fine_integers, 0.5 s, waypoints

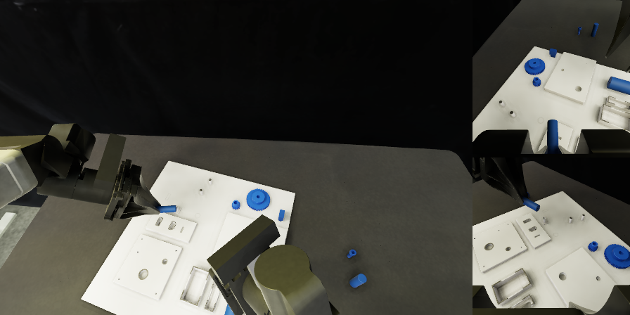R 306 -5 105, 58 59 -56, 71 -71 0, 47. L 409 184 113, 17 -82 -55, -98 -20 -1, 12. Camera 198 -25 569, 62 9 -78, 10 -99 -3
30625,-494,10479,-23068,-9547,-12200,4662,40942,18416,11329,18122,-14860,9754,1150

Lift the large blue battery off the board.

26762,-110,10698,-27575,-1715,-13790,4578,44605,32644,10249,21279,-10808,12367,0
